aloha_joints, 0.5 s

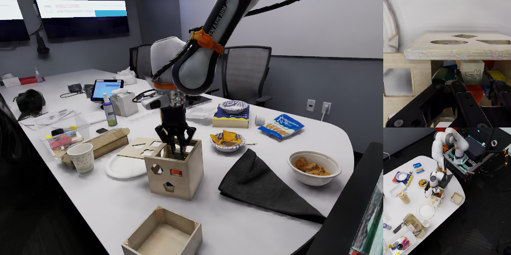R joints -9 39 26 -114 -30 147 -80, 570 181 114, 0 -1 -100, -90 -44 0, 29. Camera 68 550 483, 68 -60 -42, -68 -73 -8
[-0.160, 0.680, 0.460, -1.990, -0.520, 2.558, -1.394, 0.33]

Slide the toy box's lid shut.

[-0.177, 0.647, 0.479, -2.008, -0.500, 2.540, -1.409, 0.50]
